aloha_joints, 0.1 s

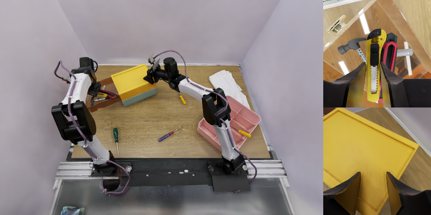R joints 34 136 110 12 -27 -8, 515 129 163, 46 86 -22, 88 -47 2, 43. L joints 12 104 89 -53 -22 -62, 398 426 143, 27 45 -85, 95 -24 17, 23. Camera -111 44 854, 50 -1 -87, -1 -100 0
[0.205, 1.807, 1.558, -0.920, -0.384, -1.087, 0.26, 0.591, 2.374, 1.927, 0.202, -0.478, -0.146, 0.50]

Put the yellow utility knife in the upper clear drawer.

[0.220, 1.814, 1.507, -0.861, -0.377, -1.063, 0.00, 0.593, 2.387, 1.909, 0.194, -0.473, -0.153, 0.51]
